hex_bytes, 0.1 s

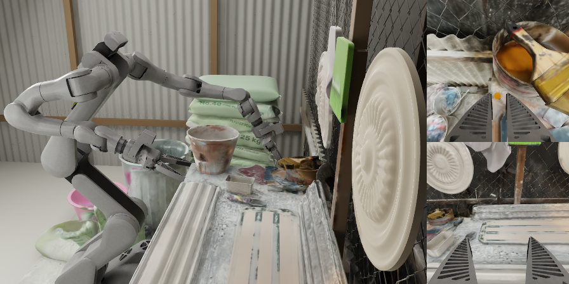R -105 648 1462, 93 35 -11, -12 1 -99, 118. L 344 827 1958, 53 85 -6, -10 -1 -99, 29. Camera 865, 0 34 94, 100 0 0

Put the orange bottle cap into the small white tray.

8008008008008008000398027FD816800800800C1B
